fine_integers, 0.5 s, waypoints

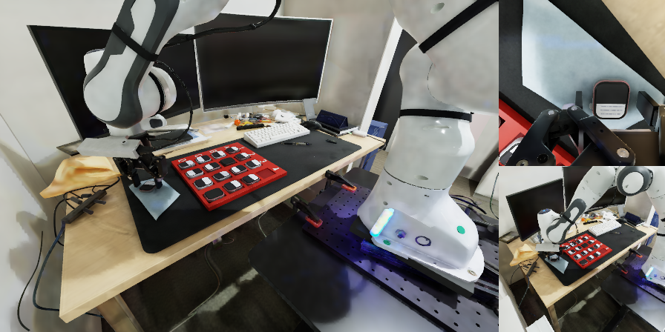R 542 364 18, -1 0 -100, 78 62 -1, 66. Camera -3 475 368, 61 -60 -52, -70 -72 1
54229,36406,1790,-13641,-28206,80,6613

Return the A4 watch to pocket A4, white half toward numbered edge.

54311,36473,1757,-13673,-28227,34,2755
